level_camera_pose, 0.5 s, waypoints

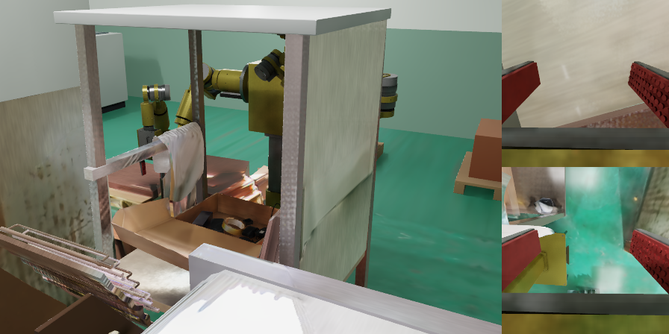R -403 738 1908, 2 100 -1, -90 2 43, 83. L 293 247 1508, 57 2 -82, 26 94 21, 83. Camera 863, 0 34 94, 100 0 0
R399685727502600499410502543083 L573562627557502418526594521083

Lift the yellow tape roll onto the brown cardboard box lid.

L558587599535549420517580557083
